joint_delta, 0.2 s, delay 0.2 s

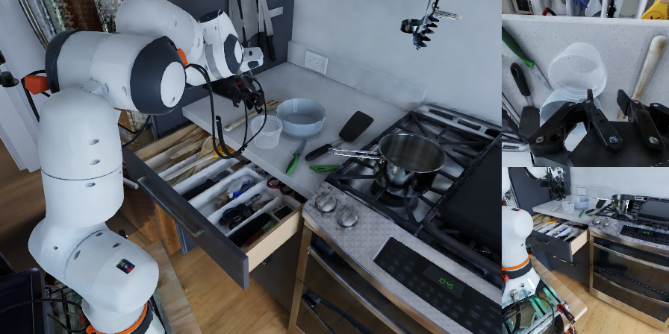R joints 31 15 9 -106 -26 137 39, 568 410 119, 38 -1 -92, -24 96 -11, 42. Camera 77 -434 720, 37 65 -66, 87 -49 -1

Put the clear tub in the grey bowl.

R502521495502490518508501
